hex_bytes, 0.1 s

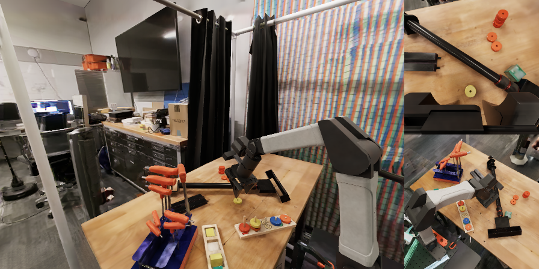R 159 417 612, -25 88 41, 85 0 52, 56. Camera 470, -1 24 97, 100 2 0

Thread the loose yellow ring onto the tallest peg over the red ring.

7F18018358008008003EF
